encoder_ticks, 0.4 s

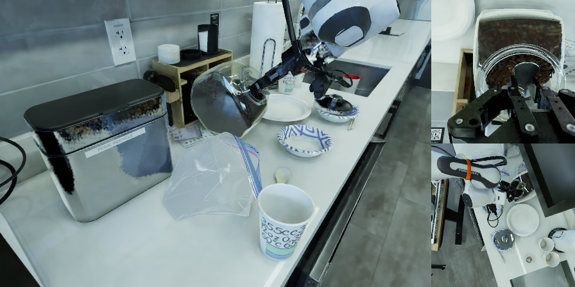R joints 37 11 -23 -127 109 163 -119, 636 145 151, 64 40 -65, -52 85 1, 23. Camera 77 558 410, 74 -38 -55, -45 -89 0
2464,2175,1788,607,3288,3900,697,23

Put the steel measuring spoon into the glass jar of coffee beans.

2460,2228,1784,647,3358,3862,628,0
